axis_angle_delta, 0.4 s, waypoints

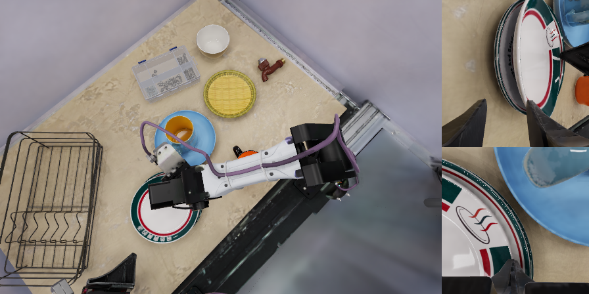R 263 27 43, 48 0 -88, -1 -100 -1, 0. L 208 269 106, 70 -52 -49, 0 -68 73, 36. Camera 139 -1 767, 18 -16 -97, -69 -72 -1

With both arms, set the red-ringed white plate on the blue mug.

right position: -0.2 -0.2 0.0; rotation: -0.71 0.67 0.22 0.6
left position: 4.7 -4.8 -3.3; rotation: 0.80 0.59 -0.07 5.0; gripper: 3.6
